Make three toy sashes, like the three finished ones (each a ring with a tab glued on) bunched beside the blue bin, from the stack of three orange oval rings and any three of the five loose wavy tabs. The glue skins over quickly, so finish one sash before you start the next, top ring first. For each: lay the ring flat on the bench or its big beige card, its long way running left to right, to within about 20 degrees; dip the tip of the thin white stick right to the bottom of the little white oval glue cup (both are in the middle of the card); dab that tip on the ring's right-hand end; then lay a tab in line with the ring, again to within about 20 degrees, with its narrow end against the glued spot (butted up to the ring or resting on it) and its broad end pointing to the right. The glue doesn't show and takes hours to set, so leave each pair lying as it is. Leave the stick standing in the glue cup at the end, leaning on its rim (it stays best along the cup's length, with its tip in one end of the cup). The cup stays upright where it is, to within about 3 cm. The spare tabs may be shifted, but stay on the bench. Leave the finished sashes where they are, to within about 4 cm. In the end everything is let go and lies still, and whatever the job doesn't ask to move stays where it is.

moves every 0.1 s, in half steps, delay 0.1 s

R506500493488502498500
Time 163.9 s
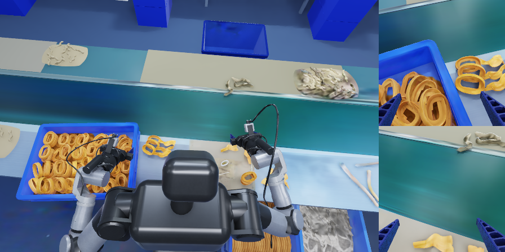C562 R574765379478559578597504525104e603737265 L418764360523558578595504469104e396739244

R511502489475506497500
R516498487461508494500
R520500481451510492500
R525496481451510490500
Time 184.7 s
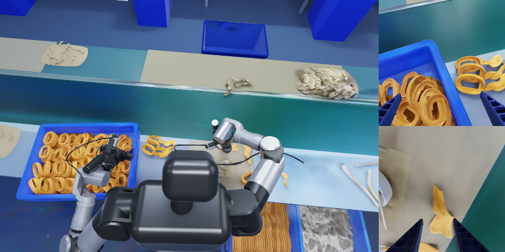C562 R562807371514599503479500598042e587706325 L418764360523558578595504469104e396739244

hold
R505536502500494500500
R510570504498490501500
R511558495497494499500
R508528499
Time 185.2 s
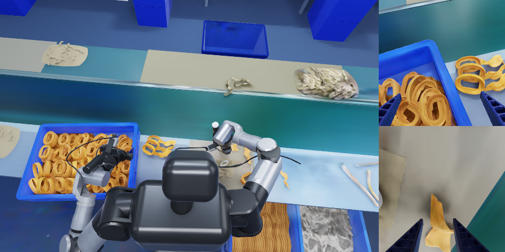C562 R563816372513599503475500597042e586710325 L418764360523558578595504469104e396739244

R501510502500500500466
R502506499499500498466
R502502499500500500479
R501502497500500500489
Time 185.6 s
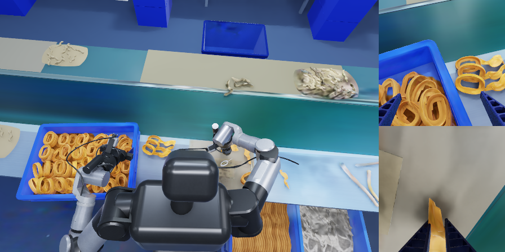C562 R564818372514599503475500597020e585711325 L418764360523558578595504469104e396739244

R501500497500500500489
R499500498500500500489
hold
R501470497
R500436500
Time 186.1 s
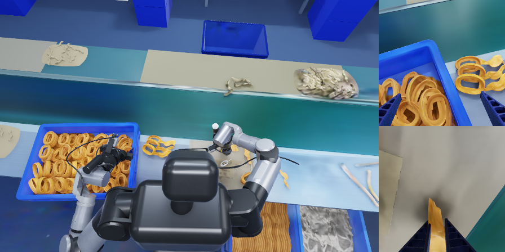C562 R564817371514599503475500597020e586710325 L418764360523558578595504469104e396739244

R493422477500504500490
R487426447500508500490
R481460406500512500490
R478486384501516502490
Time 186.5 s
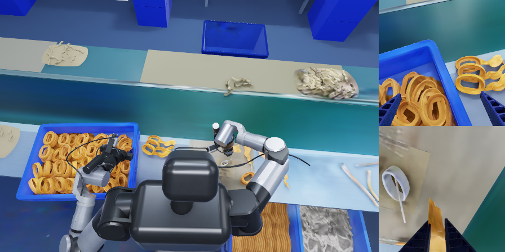C562 R563804363515599502481500598020e592703323 L418764360523558578595504469104e396739244

R480500366498516501490
R482500367498518501490
R480512366498516501490e524532469
R480524366498516501490e518550469
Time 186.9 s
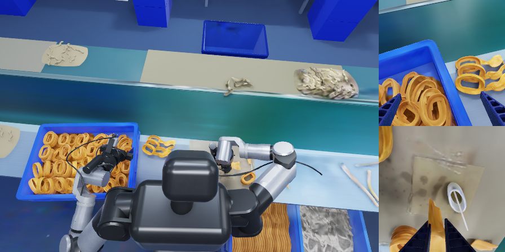C562 R560803337515599501496500600019e599703317 L418764360523558578595504469104e396739244

R481538389499514503490
R486544413498510501490
R494528453
R498508484
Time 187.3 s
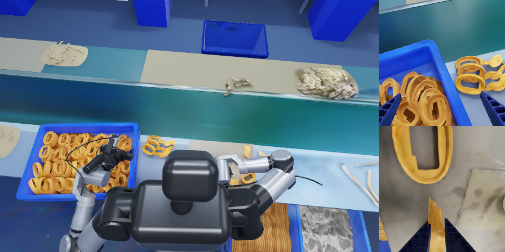C562 R557811317515599499506500600019e600712313 L418764360523558578595504469104e396739244

hold
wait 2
R495522504
R491542506
R486534502
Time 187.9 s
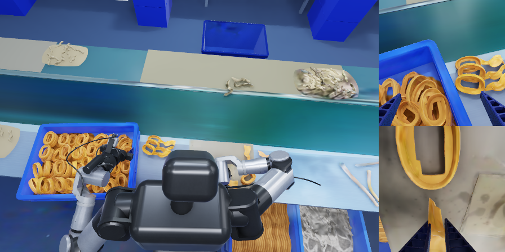C562 R556814317515599499506500600019e599714313 L418764360523558578595504469104e396739244

R483516500
R483506500
R489502500
R494502500500498500522
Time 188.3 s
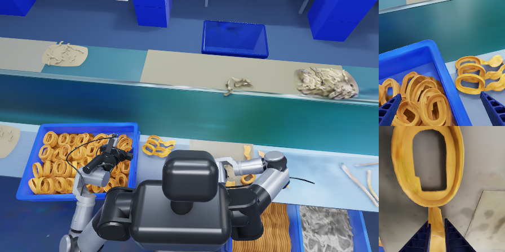C562 R553817317515599499506501600019e596718314 L418764360523558578595504469104e396739244

R498502501500498500522
R501500502500500500516
hold
hold
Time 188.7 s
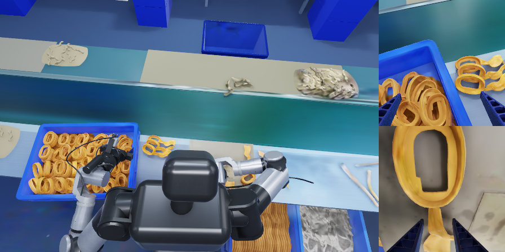C562 R552818316515599498505501600040e596718314 L418764360523558578595504469104e396739244

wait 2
R498466501
R498432501
R525424509503490501500
R555430514501482502500
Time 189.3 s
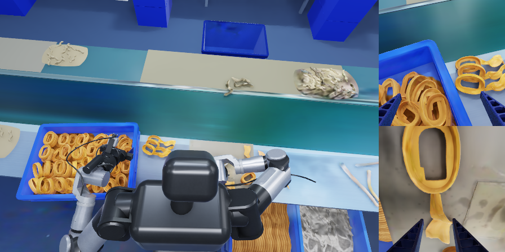C562 R554809317515599498504501600040e599713313 L418764360523558578595504469104e396739244

R589462518500474500540
R612488526503468501540
R627500520500468500532
R629500519499468498513
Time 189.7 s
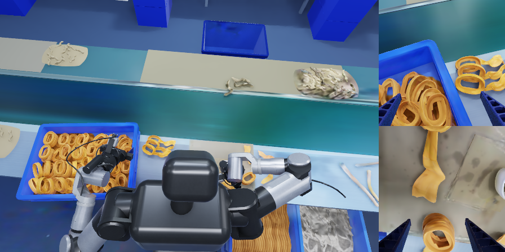C562 R573802322513599502482500598078e611697302 L418764360523558578595504469104e396739244

R606502515499476498500e529454432
R583502512499484498500e516470450
R541502505500492500500
R513500501
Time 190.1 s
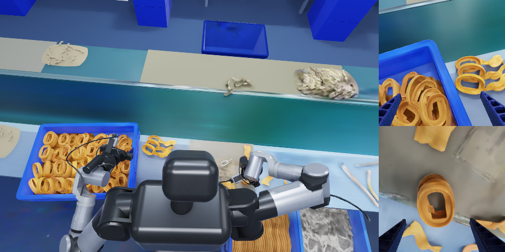C562 R592802325513599504465501594086e617688290 L418764360523558578595504469104e396739244

hold
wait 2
R501536497500494500500
R500572496500490500500
R502558488
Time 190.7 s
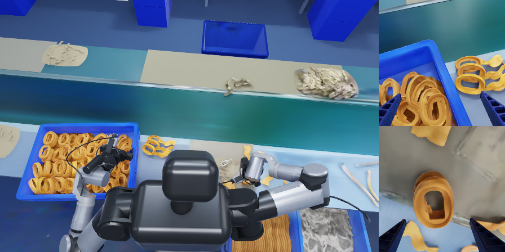C562 R593807326513599506462499593086e617689290 L418764360523558578595504469104e396739244

R503528492
R502510499500500500460
R501506497500500500460
R501502497500500500474
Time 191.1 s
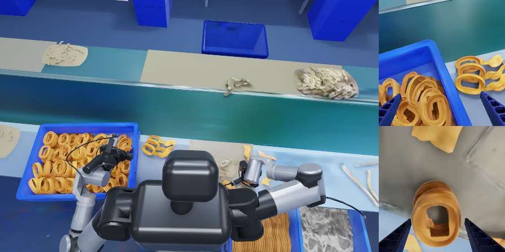C562 R593812325513599505461500592066e616694292 L418764360523558578595504469104e396739244

R499502498500500500488
R499502498500500500488
R499502498498500501488
hold
hold
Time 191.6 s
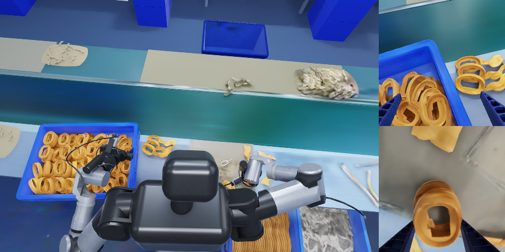C562 R593813325513599505461500592059e616694292 L418764360523558578595504469104e396739244

hold
hold
R499468498
R499436498
R479442528502504499490
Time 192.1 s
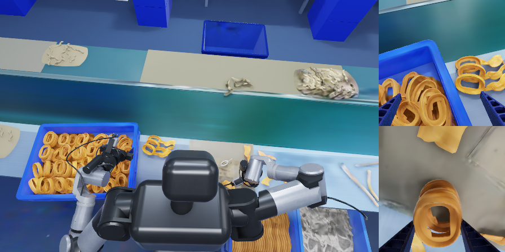C562 R593809324513599504461501592059e616692292 L418764360523558578595504469104e396739244

R455466549502510499490
R429484574503516501490
R416492590504522498490
R409494600504524498490
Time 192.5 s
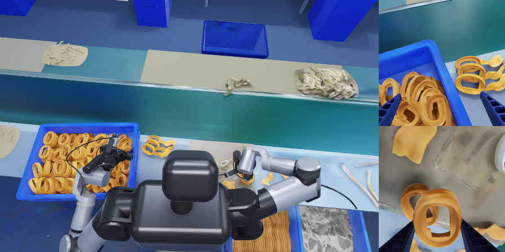C562 R582803334514599502471502596059e612694300 L418764360523558578595504469104e396739244

R409494600503524501490
R411494599503524501490
R410494597502524499490e413548572
R410496597502526499490e403546565
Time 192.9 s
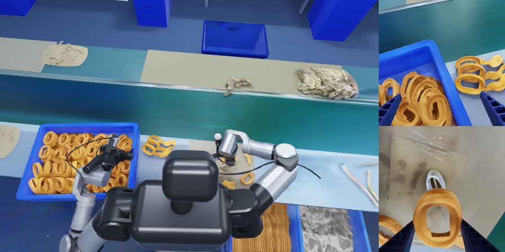C562 R563803352514599500488501599059e597704318 L418764360523558578595504469104e396739244

R409498595502526499490
R431516580502520499490
R448534562502518499490
R476556531500510500490
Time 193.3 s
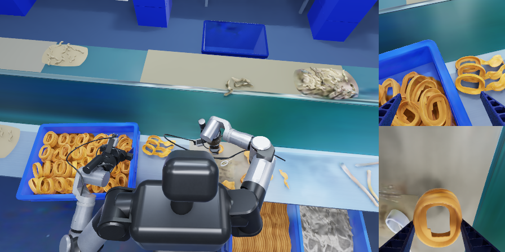C562 R545806369514599499504501600059e578712329 L418764360523558578595504469104e396739244

R495566513
R509550501
R504524500
R503506503500500500524
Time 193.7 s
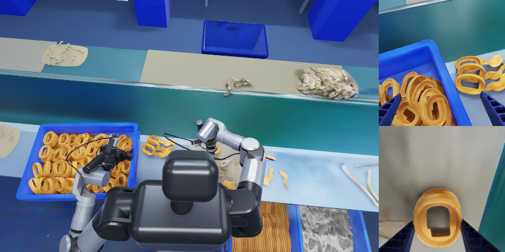C562 R543816372514599498507501600059e570718329 L418764360523558578595504469104e396739244

R500502500500500500524
R501500502500500500517
hold
hold
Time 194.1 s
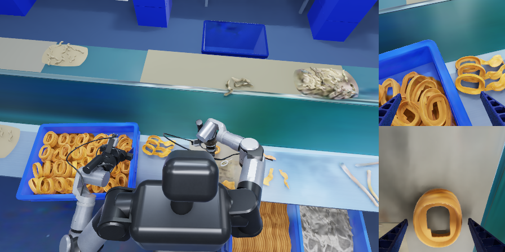C562 R543817372514599498507501600082e570718329 L418764360523558578595504469104e396739244

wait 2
R500466500
R500432500
R514424492503490501500
R531434476503480501500
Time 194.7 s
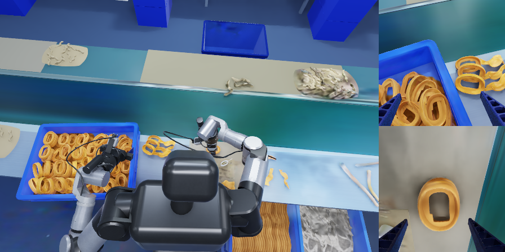C562 R545809371514599498506501600082e574714329 L418764360523558578595504469104e396739244

R557464455500470500460
R569488446500460500460
R578502436499460498460
R575502435498460501480
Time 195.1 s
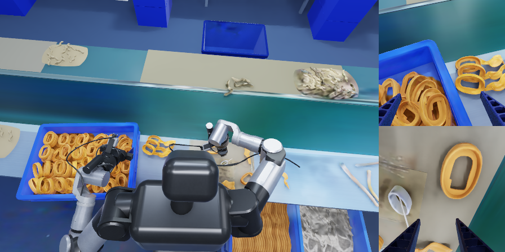C562 R557802363514599503483500599043e591707323 L418764360523558578595504469104e396739244

R561502447498466501492e565482443
R548502459500476500500e548486453
R520500479500488500500
R505500491
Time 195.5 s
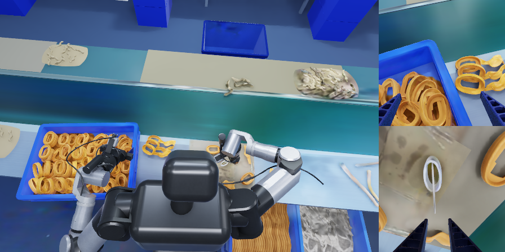C562 R569803354513599505463500593029e603703313 L418764360523558578595504469104e396739244

hold
hold
hold
R500526500500496500500
R500554500500492500500
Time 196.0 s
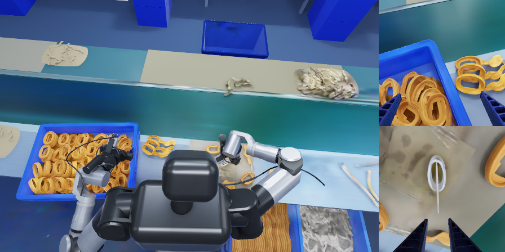C562 R569803353513599506461500592029e603704312 L418764360523558578595504469104e396739244

R502546495
R503520497
R501506502500500500472
R500504500500500500472
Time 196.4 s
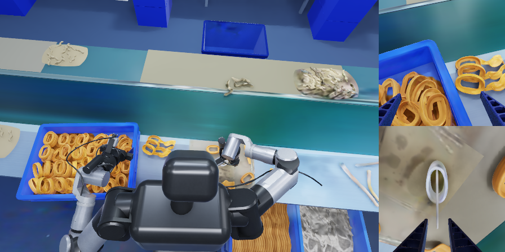C562 R569810353513599506458500591022e602707313 L418764360523558578595504469104e396739244

R500502500500500500486
Re500492504
Re500492504
hold
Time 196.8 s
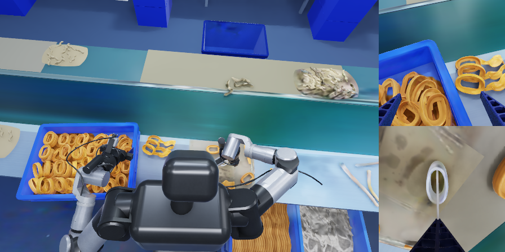C562 R569810353514599506458501591001e602707313 L418764360523558578595504469104e396739244

hold
hold
R504480498505504491500
R504460498508506482500
R498450501510500481500
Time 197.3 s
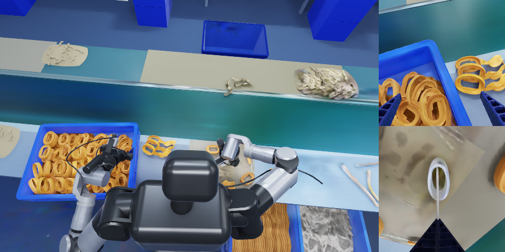C562 R570808353518598507461501592001e601706314 L418764360523558578595504469104e396739244

R495450504508498484500
R496484502504498490500
R497516503
R501532497
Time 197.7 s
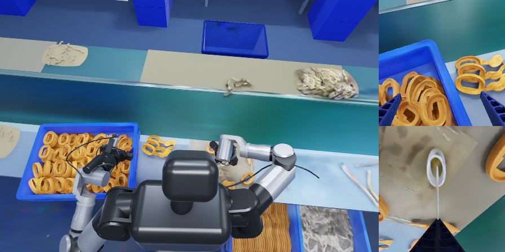C562 R570802353527595512461500592001e599705317 L418764360523558578595504469104e396739244

R497532497
R497526497
R500520500
R503510501
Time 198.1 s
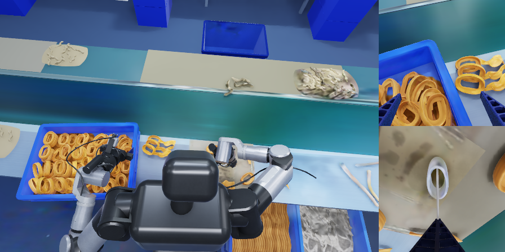C562 R570808353528595512461500592001e597709317 L418764360523558578595504469104e396739244

hold
hold
hold
R502466499
R505432502
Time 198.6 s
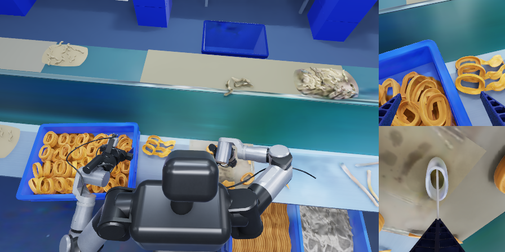C562 R570808352528595511461501592001e597708317 L418764360523558578595504469104e396739244

R498438533503502501500
R494462554503506501500
R492482581502512499500
R491490601501516497500
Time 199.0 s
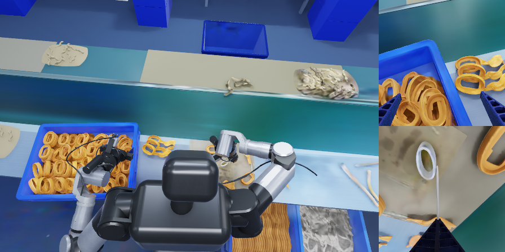C562 R570799359528596510464501593001e596704319 L418764360523558578595504469104e396739244

R494504591502516499500
R499514572504512498500
R500526537502506499500
R501532513
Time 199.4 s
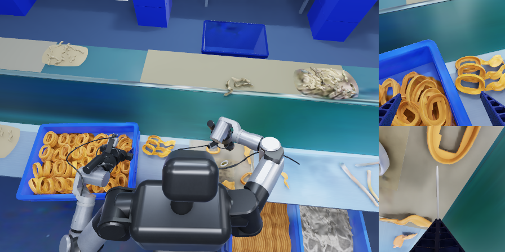C562 R568801375529595508472500596001e587707325 L418764360523558578595504469104e396739244

R502530499
R502522499
R501508502
hold
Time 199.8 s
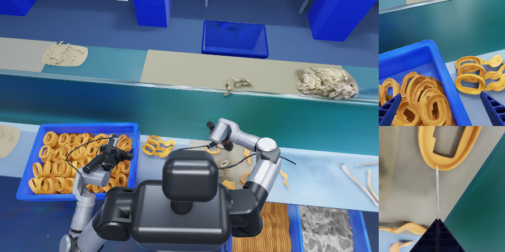C562 R568806375529595508473500596001e585710326 L418764360523558578595504469104e396739244

hold
hold
R498478501
R498456501
R501454482501496497500
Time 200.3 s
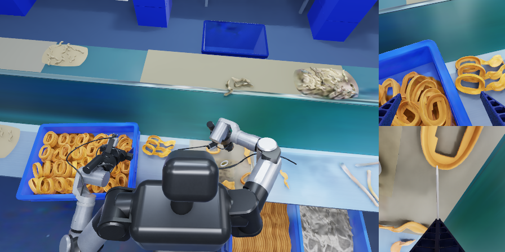C562 R568804375529595508473501596001e586709325 L418764360523558578595504469104e396739244

R504468457501492497500
R508486425500484496500
R512496407502482495500
R508504413500484496500
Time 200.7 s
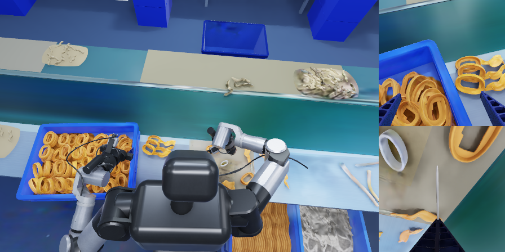C562 R570798365531594512466499594001e593705322 L418764360523558578595504469104e396739244

R505506433498486496500
R501518465499492498500
R498528486
R494536496
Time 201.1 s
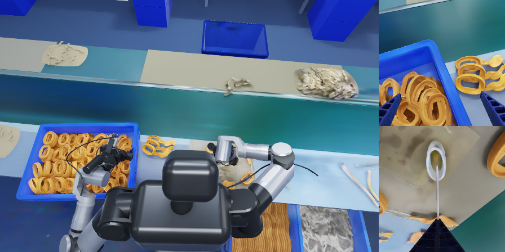C562 R571801354532594514459500591001e598705318 L418764360523558578595504469104e396739244

R494540496499500503500
R496532495498500505500
R497520497497502503500
R497508499499502503520
